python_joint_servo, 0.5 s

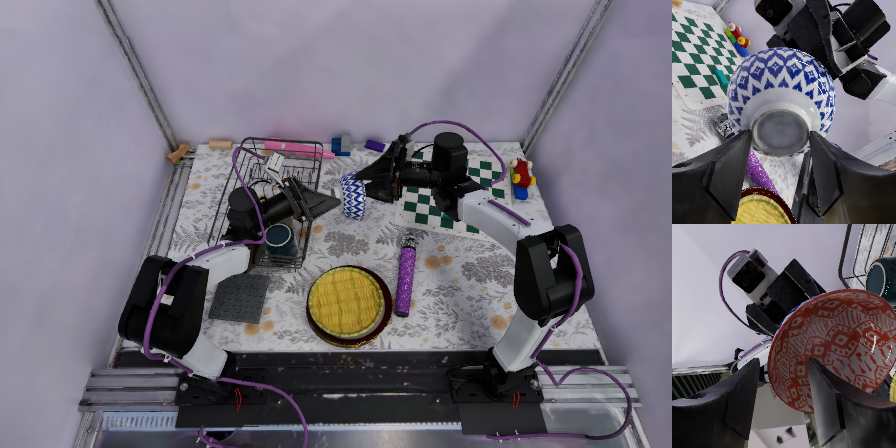R joints 19 100 72 18 -59 83, 361 -7 291, 21 97 -9, -4 -8 -100, 45. L joints -17 88 41 55 45 -55, 342 60 252, 48 -87 11, -62 -25 75, 50. Camera -185 50 917, 57 0 -82, -1 -100 0
right.servo_j([0.329, 1.753, 1.257, 0.316, -1.024, 1.453])
right.gripper.move(0.045)
left.servo_j([-0.291, 1.537, 0.722, 0.963, 0.779, -0.963])
left.gripper.move(0.050)

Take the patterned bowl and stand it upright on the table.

right.servo_j([0.334, 1.754, 1.283, 0.336, -1.013, 1.450])
right.gripper.move(0.000)
left.servo_j([-0.291, 1.538, 0.722, 0.960, 0.780, -0.962])
left.gripper.move(0.010)
